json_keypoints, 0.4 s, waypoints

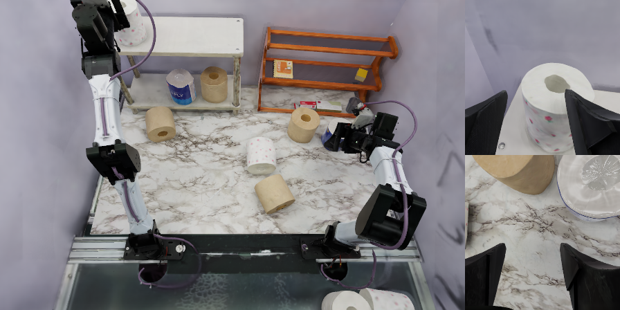R 345 -346 140, 70 30 -65, 12 -95 -30, 66. L 611 406 490, 97 16 18, 17 -99 0, 69. Camera -159 39 958, 49 -1 -87, -1 -100 0
{"right": {"points": [261.2, -382.2, 218.8, 339.3, -305.8, 153.2, 349.9, -386.9, 127.5]}, "left": {"points": [495.1, 386.7, 468.3, 618.8, 362.7, 490.2, 604.0, 450.2, 489.9]}}

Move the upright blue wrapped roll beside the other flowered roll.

{"right": {"points": [307.3, -408.3, 253.1, 407.8, -385.6, 178.8, 387.8, -466.7, 174.1]}, "left": {"points": [462.8, 381.3, 498.7, 586.0, 356.4, 523.6, 571.3, 444.8, 523.3]}}
